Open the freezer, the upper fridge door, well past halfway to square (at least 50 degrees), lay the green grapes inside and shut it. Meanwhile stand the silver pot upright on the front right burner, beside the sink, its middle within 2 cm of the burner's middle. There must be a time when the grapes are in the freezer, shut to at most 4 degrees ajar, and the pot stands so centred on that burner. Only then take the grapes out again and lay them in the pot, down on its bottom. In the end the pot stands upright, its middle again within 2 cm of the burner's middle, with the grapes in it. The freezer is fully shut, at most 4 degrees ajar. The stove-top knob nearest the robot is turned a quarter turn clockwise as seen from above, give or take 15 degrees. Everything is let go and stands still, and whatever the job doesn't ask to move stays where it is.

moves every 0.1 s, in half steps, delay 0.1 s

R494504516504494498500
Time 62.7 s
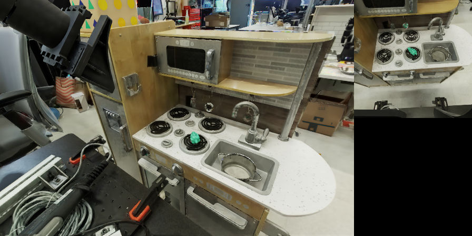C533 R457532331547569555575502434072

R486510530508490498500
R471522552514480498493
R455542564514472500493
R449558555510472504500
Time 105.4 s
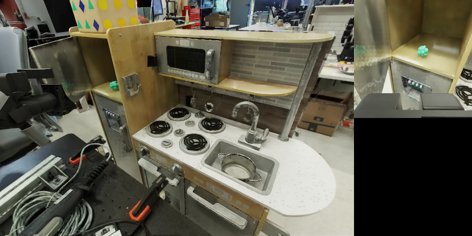C533 R394575388515522596599498485002

R456466470516508502496
R448464477518512502500
R438470477518512502500
R434486491514514502500
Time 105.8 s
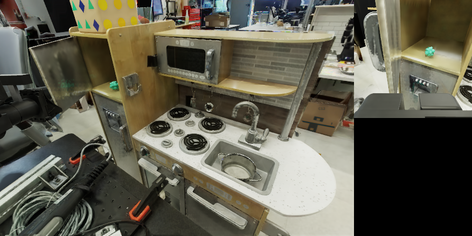C533 R385573384515515598599498485000

R438504505510520502500
R448506515508520504505
R461482548516520506500
R477466574518522508500
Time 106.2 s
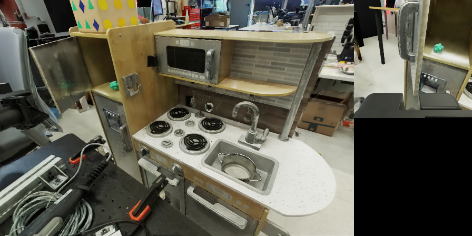C533 R375578386521514597598495479000

R501466584516518508500
R519468578512514506500
R549472557508508506500
R578474541508504504500
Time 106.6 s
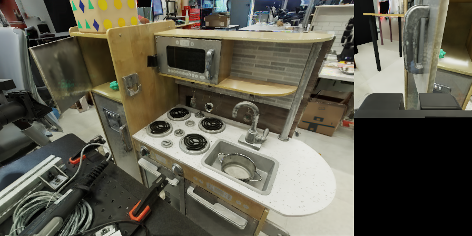C533 R377577395527511596596497474000

R568474529506498504500
R566474521506494502500
R570476515506490502500
R568472513506490502500
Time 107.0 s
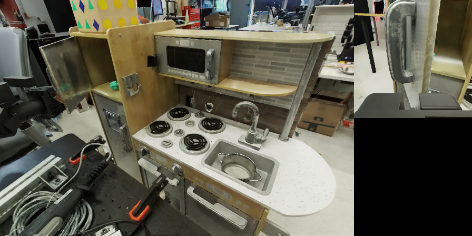C533 R389578398526511596597498474000

R574470519506490500500
R574464525508488500500
R564460527508488500500
R566460533508488500500
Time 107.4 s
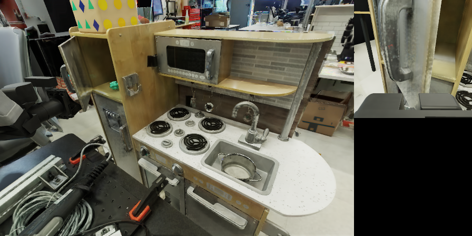C533 R403579399523513596597499477000

R566458541510488500500
R561456547510488500500
R563456557510488498500
R561462563510488498500
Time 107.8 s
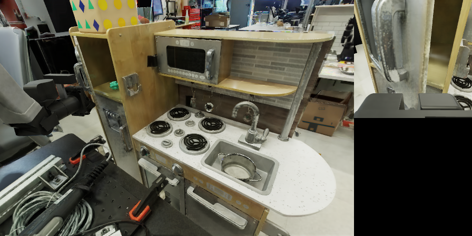C533 R415578404519513597598500481000

R541466550508490498500
R533466548508490498500
R530466546508490498500
R528468544508492498500
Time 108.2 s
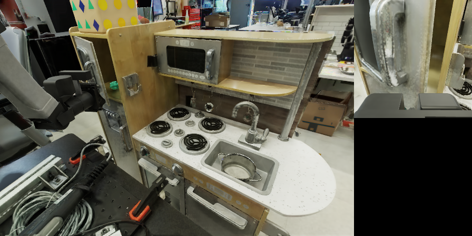C533 R420578409516513598599500484000

R530468540508494498500
R526468538508496498500
R526468536508496498500
R522468534508496500500
